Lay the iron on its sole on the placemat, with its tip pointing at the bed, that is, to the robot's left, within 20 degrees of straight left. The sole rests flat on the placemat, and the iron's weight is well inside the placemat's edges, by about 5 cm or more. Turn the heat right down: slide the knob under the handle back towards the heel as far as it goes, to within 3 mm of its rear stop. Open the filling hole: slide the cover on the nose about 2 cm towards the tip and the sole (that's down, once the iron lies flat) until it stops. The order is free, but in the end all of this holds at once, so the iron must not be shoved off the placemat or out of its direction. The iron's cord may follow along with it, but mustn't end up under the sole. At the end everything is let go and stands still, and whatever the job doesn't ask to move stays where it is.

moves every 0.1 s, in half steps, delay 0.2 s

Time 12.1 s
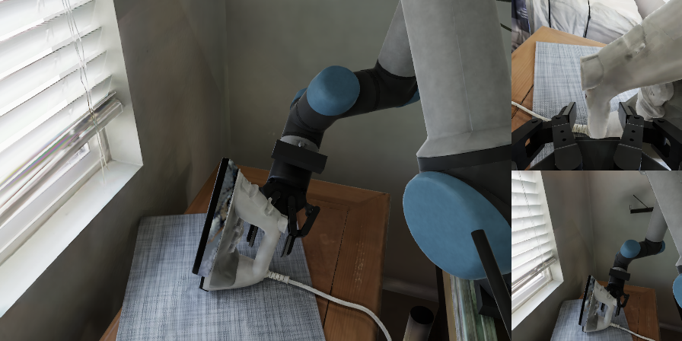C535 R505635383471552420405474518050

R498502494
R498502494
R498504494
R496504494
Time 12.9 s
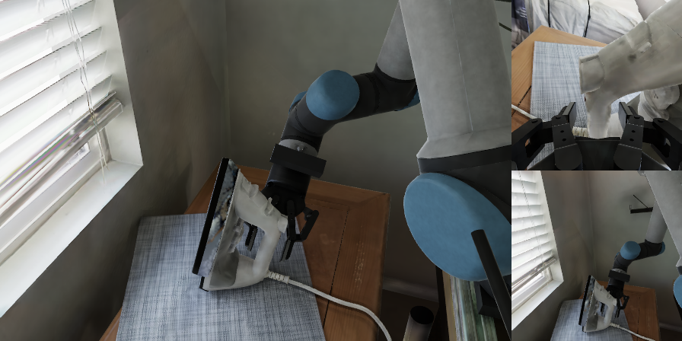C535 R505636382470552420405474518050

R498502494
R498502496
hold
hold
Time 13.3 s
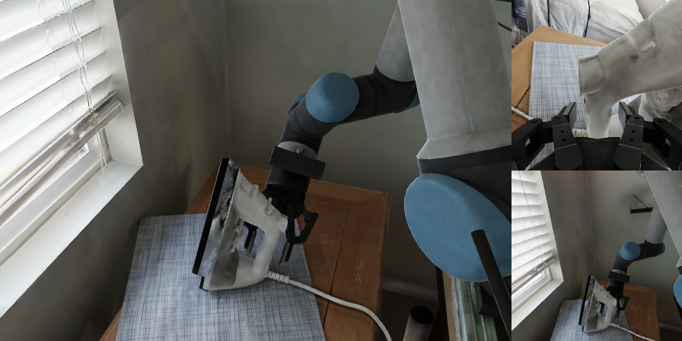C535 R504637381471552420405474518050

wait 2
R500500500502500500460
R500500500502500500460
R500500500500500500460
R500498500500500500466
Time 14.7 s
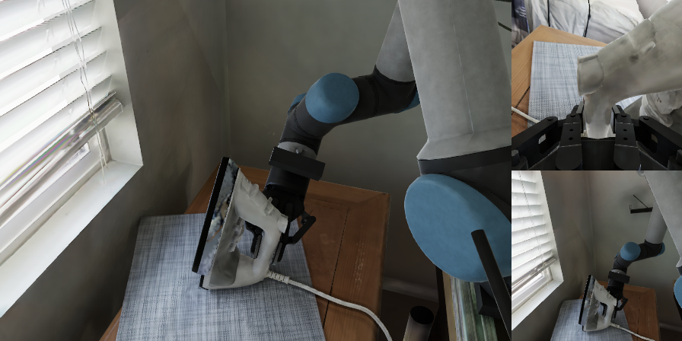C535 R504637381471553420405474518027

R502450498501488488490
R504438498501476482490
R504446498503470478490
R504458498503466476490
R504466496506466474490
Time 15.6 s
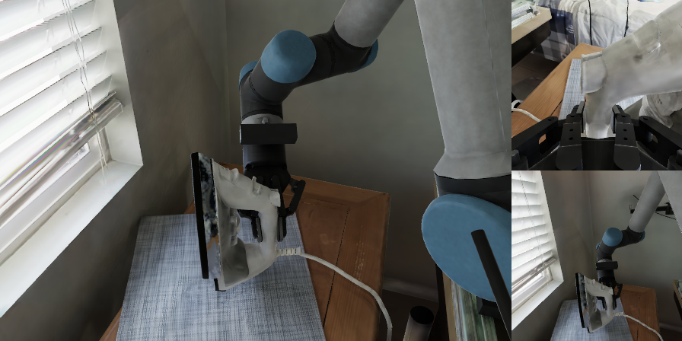C535 R507623380513558420401500484026

R508482496510466475490
R508482496512468475490
R508484496514468475490
R508484498516468475490
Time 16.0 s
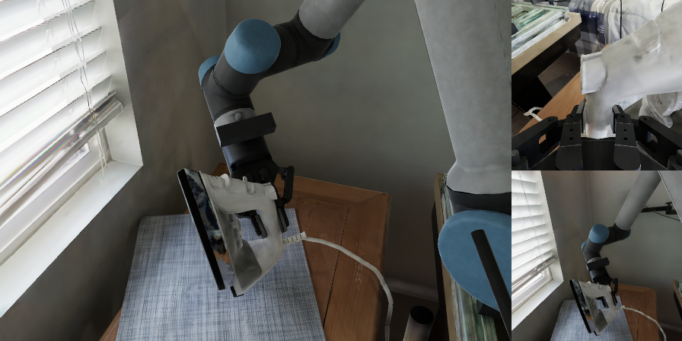C535 R508620379538559429408517465026

R508484498516466475490
R508486496518468475490
R506488496519468477490
R506490496521470477490
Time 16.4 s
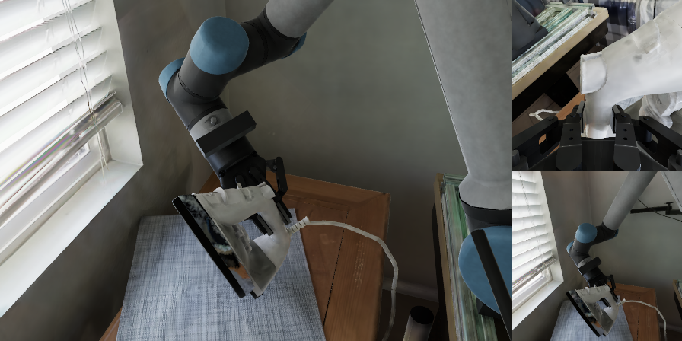C535 R510617379560557445421535450026

R506490498519472479490
R506492498517474481490
R504494498511484489490
R500498498504492494490
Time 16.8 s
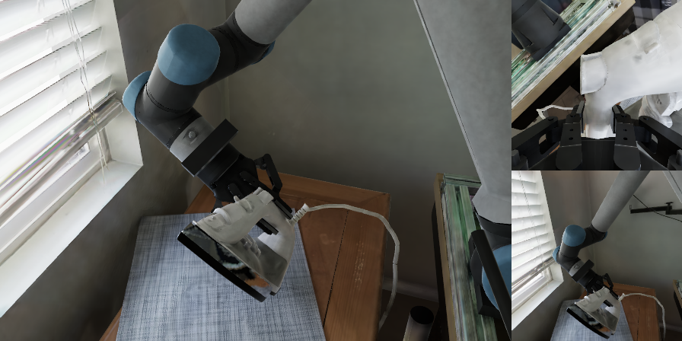C535 R511615379576554464436551443026

hold
hold
hold
hold
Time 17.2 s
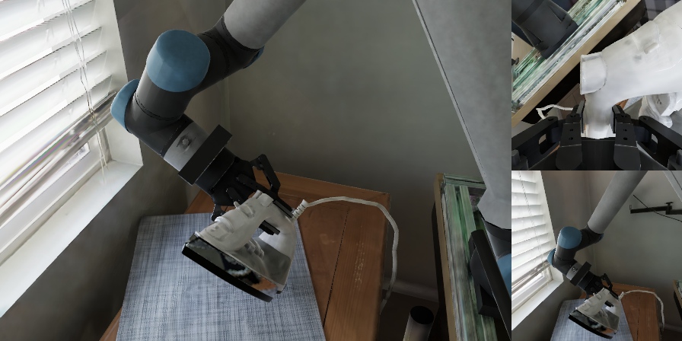C535 R511615379578554468439554442026

hold
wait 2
R502498500508490494490
R504496500515480489490
R506496500523474485490
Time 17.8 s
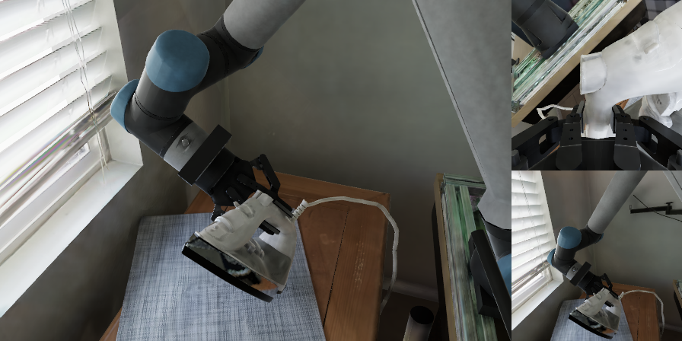C535 R511615379579553469440555441026

R506498502523474485490
R504500500527474484490
R502500500527474484490
R500500500529474484490
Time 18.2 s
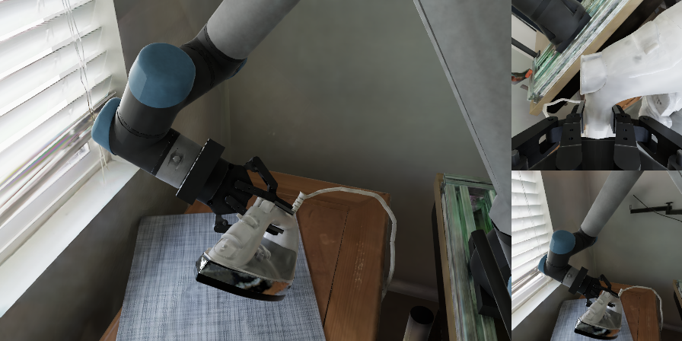C535 R512615379587548490456568441026

R500502500529476486490
R498502500533476486490
R496504500533478488490
R494504502535478490490
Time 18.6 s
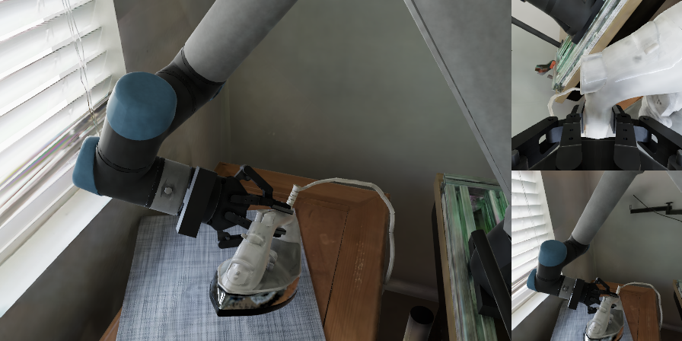C535 R512615379591539513472582450026

R494506502535480490490
R492510502537482490490
R490512501537484490490
R490514499533488492490
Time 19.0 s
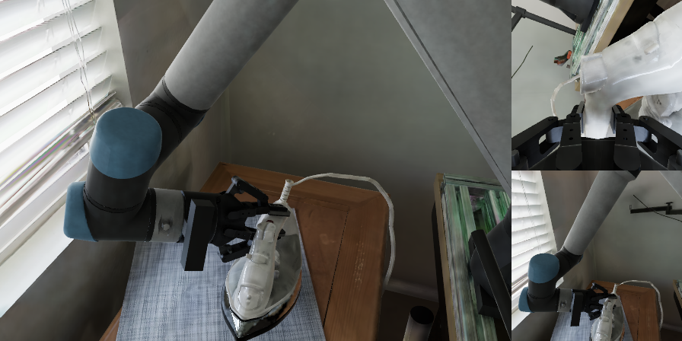C535 R511616379591528532483593466026

R490514499528490494490
R492514500524492495490
R492512502522494497490
R494510502518496497490
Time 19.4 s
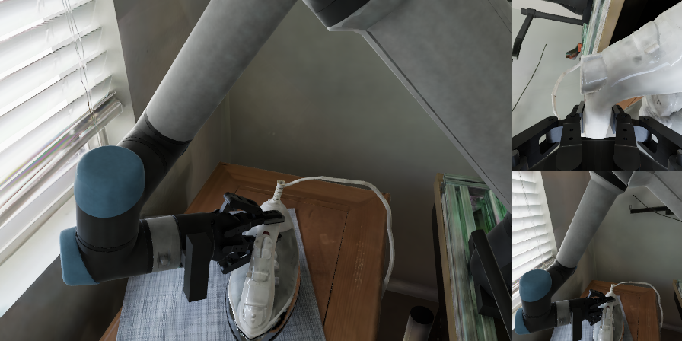C535 R509618379589517542489598483026

R494510500516498497490
R496508500514498497490
R498506500510498499490
R498504500
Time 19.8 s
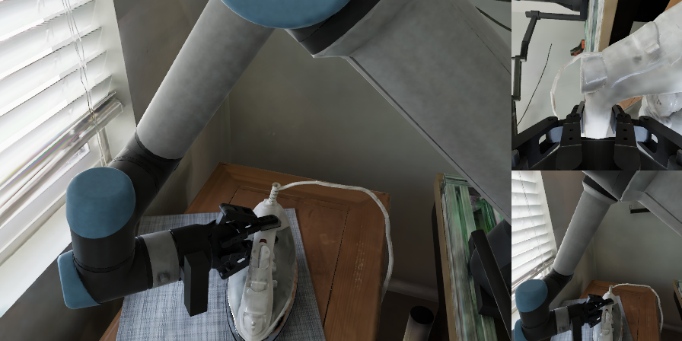C535 R508620379588511546491599493026

R500506500
R500508500
R500508500502500500490
R500506500
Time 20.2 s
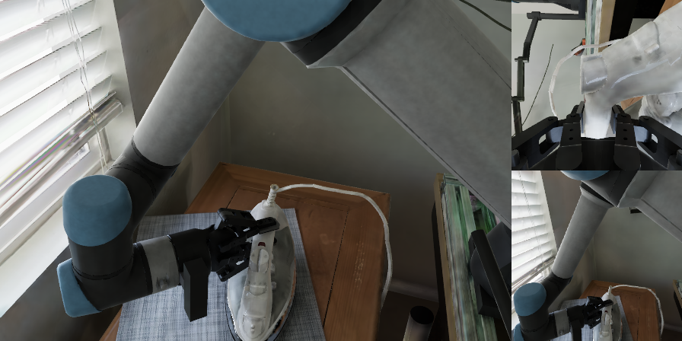C535 R507621379588510546491600495026

R500506500
R502506500502500500490
R500506500
R500506500
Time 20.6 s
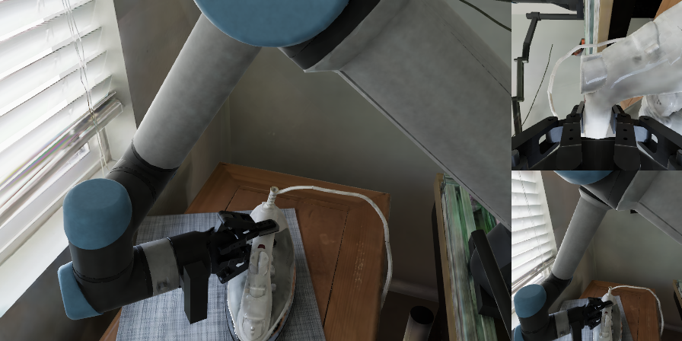C535 R507622379588509547492600496026

R500506500502500500490
R500506500
R500506500
R500506500502500498490
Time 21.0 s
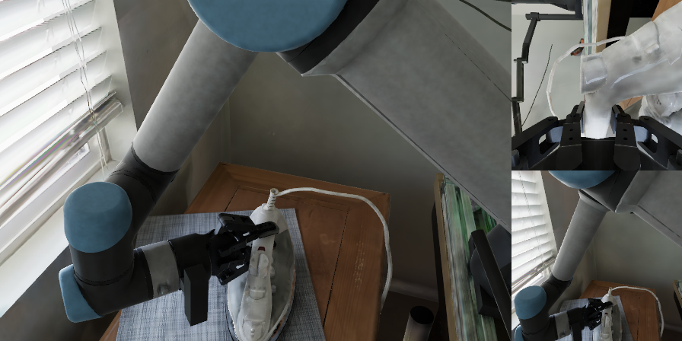C535 R507623379588509547491600497026

R500506500
R500504500
hold
hold
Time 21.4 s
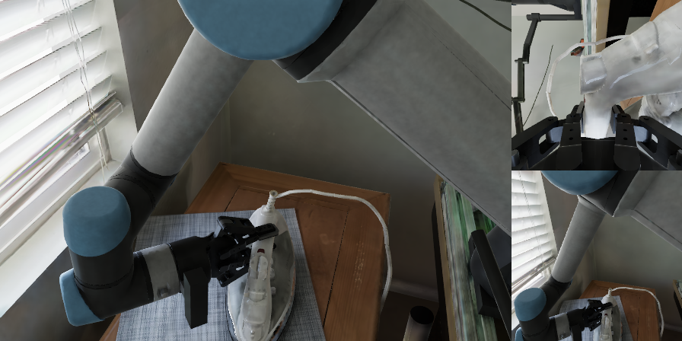C535 R507624379588508547492600498026

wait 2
R500502500500500500524
R500502500500500500524
R500502500500500500524
R500500500500500500517
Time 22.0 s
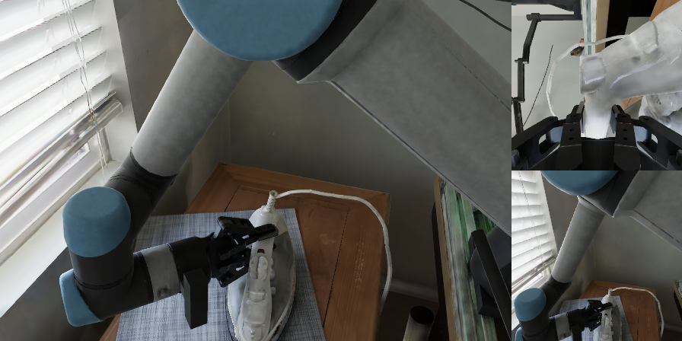C535 R507624379588508547492600498034

R500500500500500500505
hold
hold
hold
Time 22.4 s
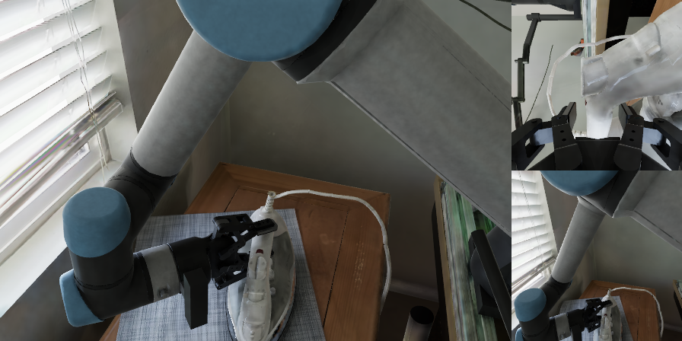C535 R507624379588508547492600498050

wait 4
R496500498503502510500
R490500495505504520500
R485498491506506530500
R481496491504508534500
R481492489504508536500
R481488489502510538500
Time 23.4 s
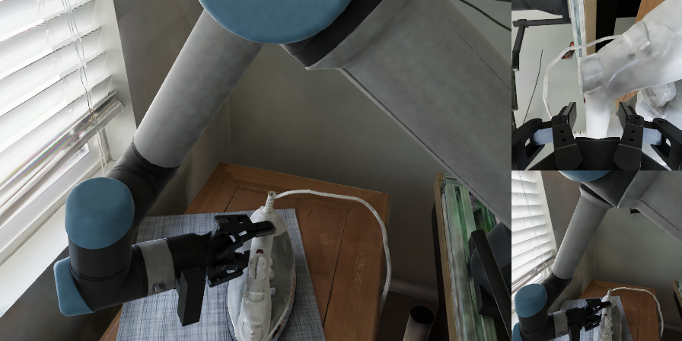C535 R505625378587520544477597502050

R481484489502508538500
R481484489500508540500
R479484485500508538500
R477486483498510536500
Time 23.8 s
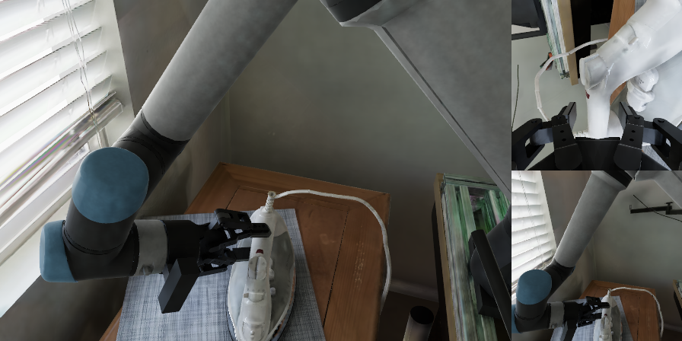C535 R501623376582540541455589505050

R481488487498508526500
R481492485497506520500
R479492483497506518500
R475492478497506520500
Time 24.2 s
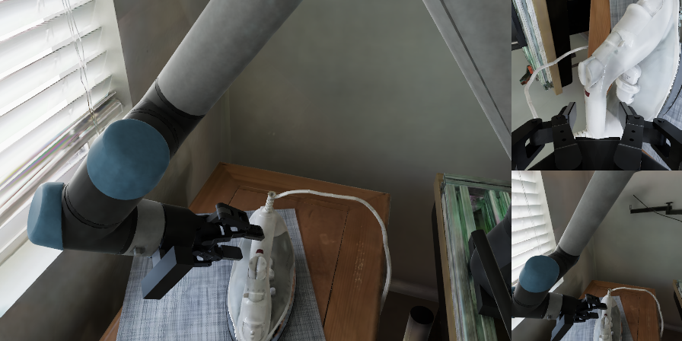C535 R498622373576554536440580506050

R477492481497506520500
R479492479497506518500
R481492481497506518500
R481490481497504516500
